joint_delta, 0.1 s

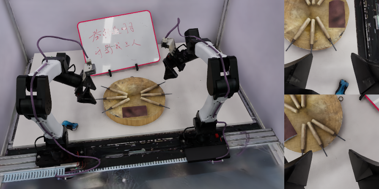R joints 2 75 60 -42 -41 -45, 299 -200 177, 38 67 -64, 87 -50 -1, 84. L joints -9 73 53 -57 57 73, 206 148 160, -1 -85 -53, -100 0 2, 84. Camera -739 62 1041, 72 -10 -69, -13 -99 0

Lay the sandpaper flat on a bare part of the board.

R500500500500500500501 L521514523471535536501
